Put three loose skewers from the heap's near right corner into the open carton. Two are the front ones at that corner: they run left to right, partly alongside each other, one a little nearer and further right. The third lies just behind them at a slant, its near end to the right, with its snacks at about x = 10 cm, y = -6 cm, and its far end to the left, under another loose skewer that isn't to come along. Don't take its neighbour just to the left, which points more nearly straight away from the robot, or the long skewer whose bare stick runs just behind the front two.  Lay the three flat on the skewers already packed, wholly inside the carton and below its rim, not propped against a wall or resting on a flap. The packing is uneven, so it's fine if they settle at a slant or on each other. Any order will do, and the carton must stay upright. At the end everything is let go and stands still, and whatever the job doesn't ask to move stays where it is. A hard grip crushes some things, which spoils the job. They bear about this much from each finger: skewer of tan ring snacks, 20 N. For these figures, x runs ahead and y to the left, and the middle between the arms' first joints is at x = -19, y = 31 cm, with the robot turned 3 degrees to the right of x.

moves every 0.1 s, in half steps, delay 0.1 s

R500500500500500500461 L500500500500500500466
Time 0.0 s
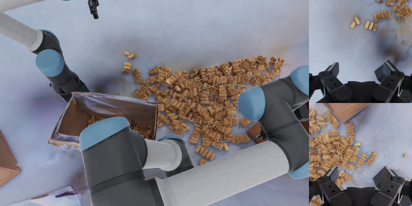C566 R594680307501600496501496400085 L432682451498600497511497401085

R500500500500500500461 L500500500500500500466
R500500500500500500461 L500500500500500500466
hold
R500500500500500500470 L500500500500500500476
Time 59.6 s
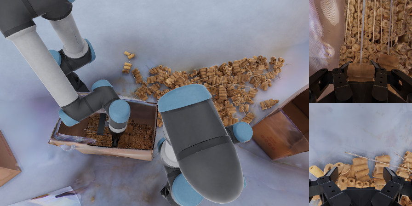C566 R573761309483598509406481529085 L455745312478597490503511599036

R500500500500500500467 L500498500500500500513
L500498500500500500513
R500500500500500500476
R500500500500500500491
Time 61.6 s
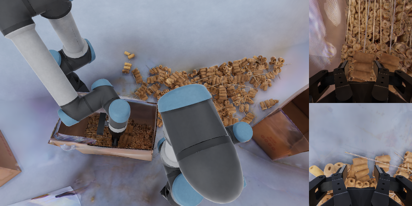C566 R573761309483598509406481529051 L456740311478597491503510599049

L517330506510504496500
L509302519512504495500
L501284534512504495500
L492276548512506495500
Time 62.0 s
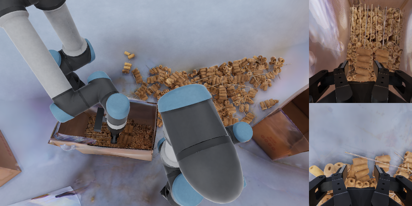C566 R573761309483598509406481529051 L458720312480598495504506600049

L483282559512506495500
L476298566510506496500
L475330564507504496500
L478372553506504497500
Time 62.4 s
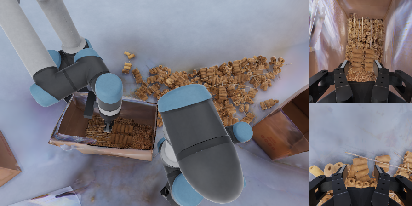C566 R573761309483598509406481529051 L456694319482598500506501600049

L483416537
L489452521
L494476511
L497490506
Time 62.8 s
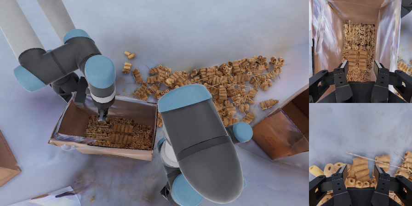C566 R573761309483598509406481529051 L454684323482598501507500600049

L499496501
hold
hold
hold
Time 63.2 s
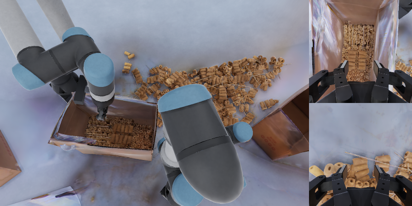C566 R573761309483598509406481529051 L454683323482598502508500600049

hold
R501508501500504500500
R500526506499514499500
R497550508499524499500
R491568511499534499500
R484574512499538499500
R483564511499534499500
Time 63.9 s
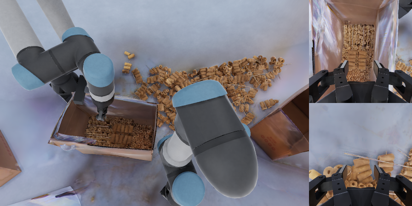C566 R573767311485598510410482539051 L454683323482598502508500600049

R486544508500526500500
R488526505500516500500
R491514502500508500500
R494508500
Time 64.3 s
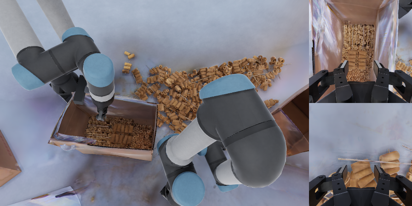C566 R572772311486598511414483548051 L454683323482598502508500600049

R494504500
R497502500
hold
hold
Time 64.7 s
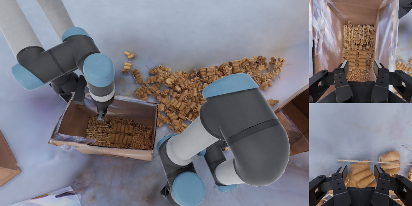C566 R571773311486598511414483549051 L454683323482598502508500600049

R497502497500492500500
R498506491500476500500
R496510484500460500500
R495510483500456500500
R498508486500464500500
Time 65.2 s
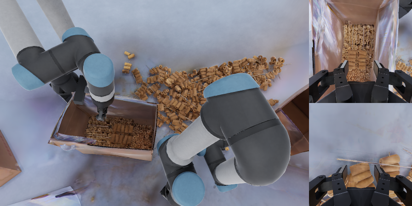C566 R570774310485598509409483537051 L454683323482598502508500600049

R499506490500476500500
R500502494500488500500
R502502496500494500500
hold
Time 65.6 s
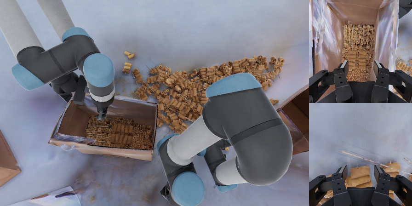C566 R570774309484598508406483530051 L454683323482598502508500600049

hold
hold
hold
hold
